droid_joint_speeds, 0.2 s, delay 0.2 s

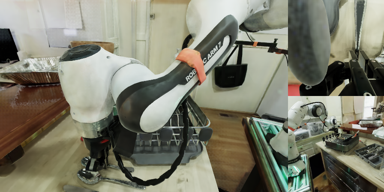R joints 25 48 14 -81 -23 125 30, 607 392 18, 6 -13 -99, -29 95 -14, 14. Camera 387 614 397, 36 -82 -44, -91 -41 3

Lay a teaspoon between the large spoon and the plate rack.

[-0.10, -0.20, 0.15, 0.22, 0.19, -0.48, -0.16, 0.84]
